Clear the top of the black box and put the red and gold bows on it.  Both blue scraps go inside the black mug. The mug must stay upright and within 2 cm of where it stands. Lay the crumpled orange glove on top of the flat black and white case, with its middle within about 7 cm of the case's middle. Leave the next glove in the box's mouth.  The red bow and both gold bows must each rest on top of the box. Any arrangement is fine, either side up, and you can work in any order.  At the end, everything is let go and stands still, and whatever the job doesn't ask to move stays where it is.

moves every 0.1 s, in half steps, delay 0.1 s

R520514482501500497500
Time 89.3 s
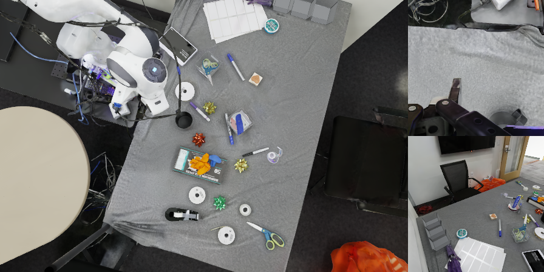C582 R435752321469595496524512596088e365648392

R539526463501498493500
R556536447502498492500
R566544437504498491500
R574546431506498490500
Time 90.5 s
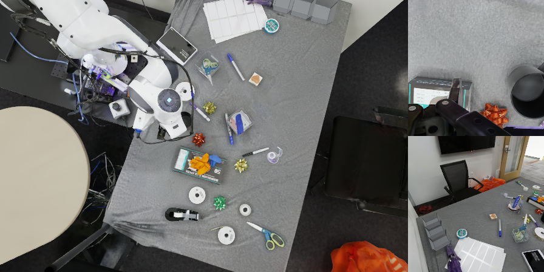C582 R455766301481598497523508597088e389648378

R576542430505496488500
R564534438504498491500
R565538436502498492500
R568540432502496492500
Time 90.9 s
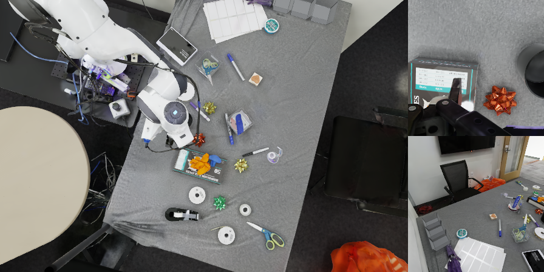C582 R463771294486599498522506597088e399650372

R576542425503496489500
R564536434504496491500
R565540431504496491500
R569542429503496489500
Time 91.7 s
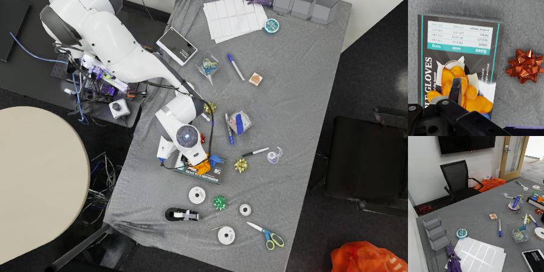C582 R479782279494600499521502598088e415660362

R549524456502496492500
R545520460502498492500
R538516466502498492500
R533512469502498492500
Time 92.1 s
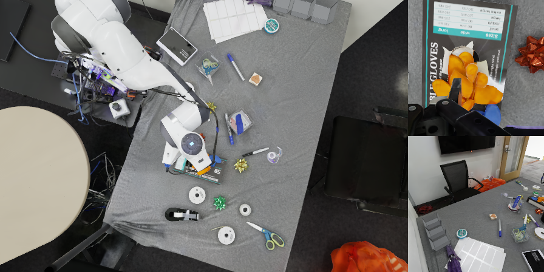C582 R484785275496600500520501598088e420664358

R531512472501498493500
R531510472501498493500
R530510475501498493500
R528510476502496495500
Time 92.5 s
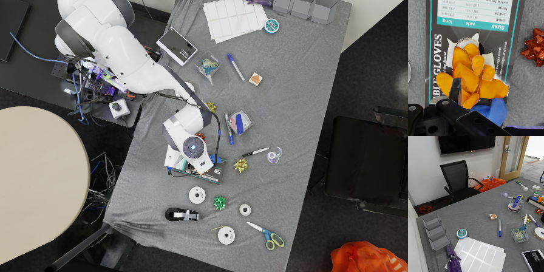C582 R486786273497600500520501598088e421666356

R524508481502496495500
R520506482502498495500
R518504486502498495500
R516502487
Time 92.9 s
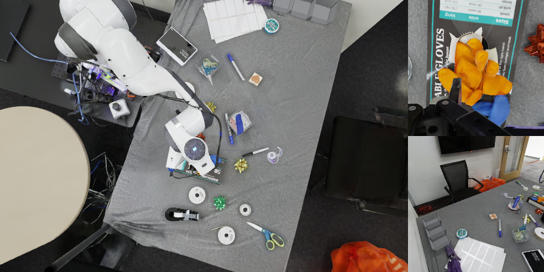C582 R487787271497600500520501598088e422667355

R515502490
R515502490
R512502489
R509502491
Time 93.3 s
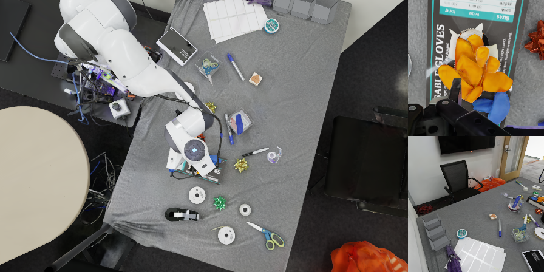C582 R488787271499600500519500598088e423668355

R504502495
hold
hold
hold
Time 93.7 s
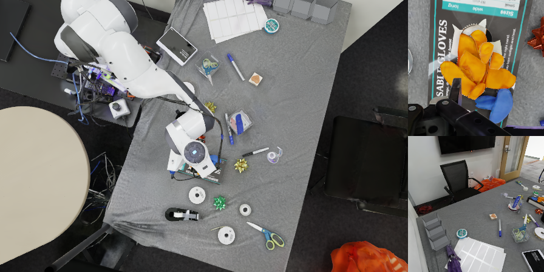C582 R489788270500600500519500598088e423668354

hold
hold
R490524494500500500472
R484544488500502500472
R482552487500502500475
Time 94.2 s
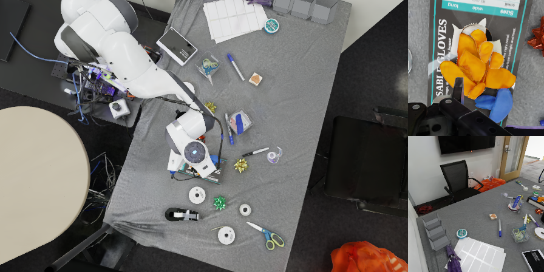C582 R489789269500600500519500598079e423669353

R481560490500500500486
R486556494
R490548498
R491538500
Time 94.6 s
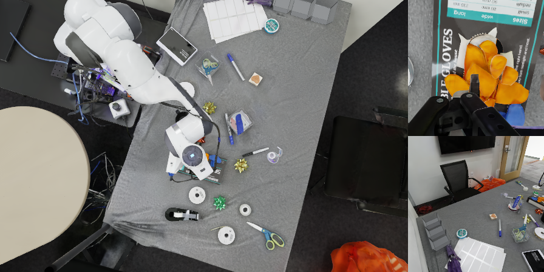C582 R487797267500600500519500598059e425672351

R494526501
R495520503
R496518505
R496518505
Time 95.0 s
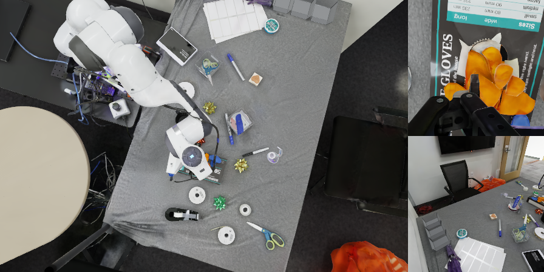C582 R486801267500600500519500598059e426674349

R496522505
R496522505
R496518505
R496512505
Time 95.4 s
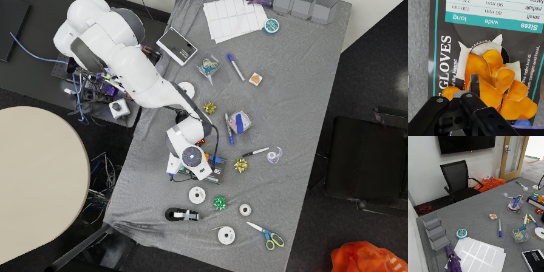C582 R486803267500600500519500598059e427675349

R497506504
R497502504
R497500504
R497500504
R496500505
R497500504
R497498504
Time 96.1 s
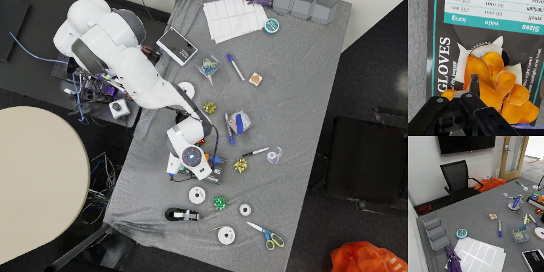C582 R486805267500600500519500598059e427676348

R499498503
R499496503
R498496501
R498496501
R498496501500502500460
R498496501500502500460
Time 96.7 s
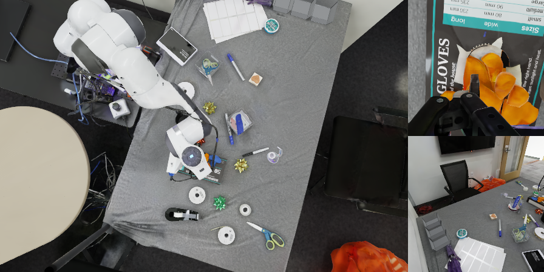C582 R486805267500600500519500598058e427676348

R499496503500502500460
R499496503500500500460
R498498501500500500465
R498500501501500502475
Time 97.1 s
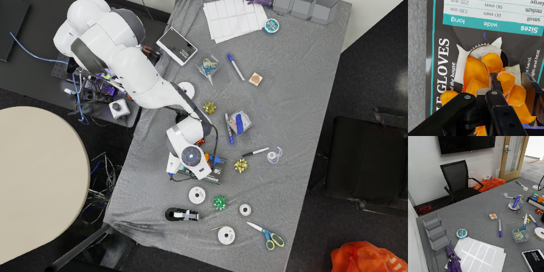C582 R486804267500600500519500598023e427675348

R500500500501500502480
R500500500501500502480
R498460505501500502481
R498420513
R491390546
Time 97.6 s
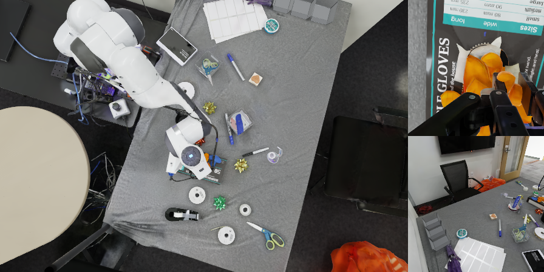C582 R486803267501600500519500598019e426674349

R479376579
R467402604
R459434615499502507490
R453464616499502507490
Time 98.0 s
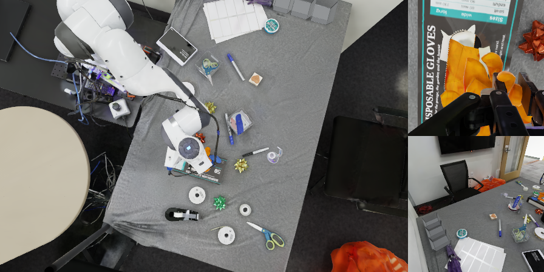C582 R487788276503600501518499598019e420665356

R457484584499504507490
R460494578497504506490
R465498573494504506490
R467498581493504504490
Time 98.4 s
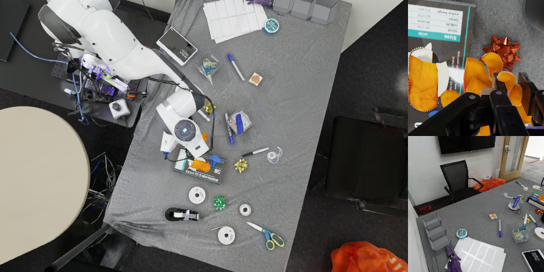C582 R483785290501600503518497598019e413658364

R474498566493502504490
R474494571495502503490
R473492573495502503490
R472494583495502503490
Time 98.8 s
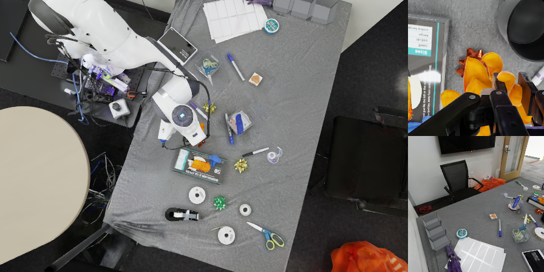C582 R480785302501600503518497598019e408654369

R477494567494502501490
R477494571494502501490
R476494574494504501490
R475494584494504501490
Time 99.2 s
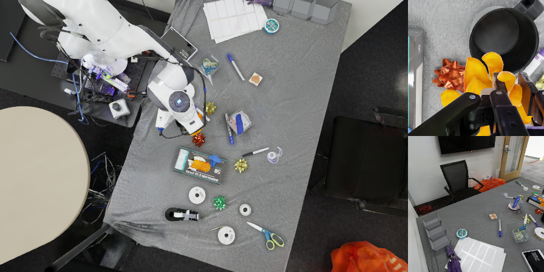C582 R477785313500600503518497598019e402651374

R480494568494502501490
R479494570494502501490
R478492573494502501490
R478494582494502501490
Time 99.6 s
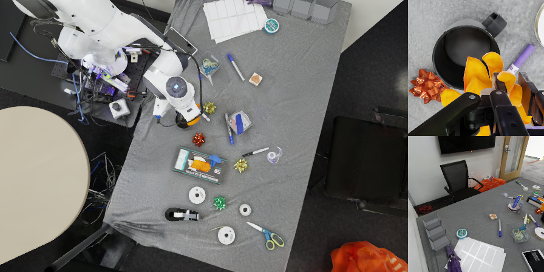C582 R474785325500600503518497598019e396649378

R483494566494502501490
R482494569496502500490
R481494571496504500490
R480494581495504498490
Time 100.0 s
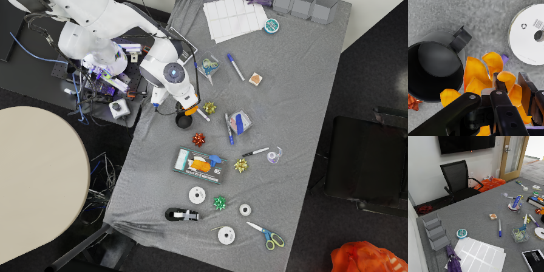C582 R471785337500600503518497598019e390647382

R483494566493502499490
R482494569493502499490
R481494571493502499490
R480494581
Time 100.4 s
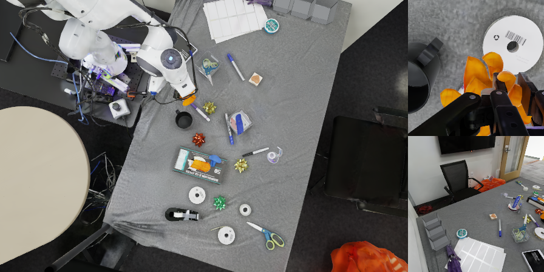C582 R469785348500600503519498598019e385647386

R485494565
R485494569
R484494572
R484494584
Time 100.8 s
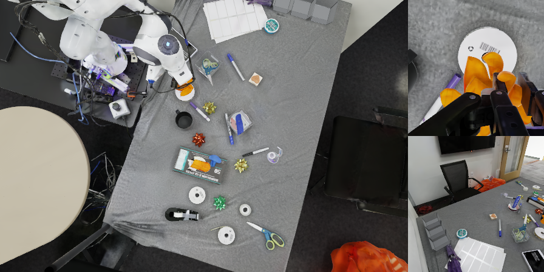C582 R466785360499600502518498598019e379646389

R488494567
R487494573
R487494577
R485496590
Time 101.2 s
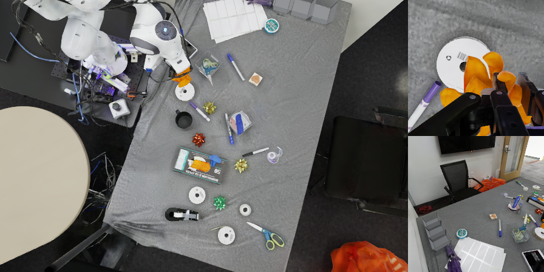C582 R463785370499600500517500598019e373647392

R489494576
R488494579
R487494582
R484494593
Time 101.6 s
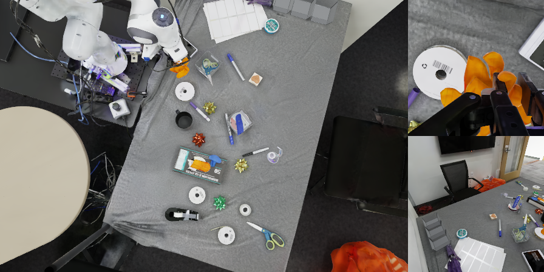C582 R461785382500600500517500598019e368647394

R486494576
R483494579
R483494582
R480496595
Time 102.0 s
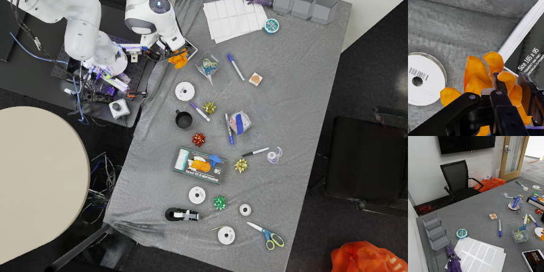C582 R459785393501600500518500598019e364648395

R483496579
R482504580
R483514582
R481522592502506504490
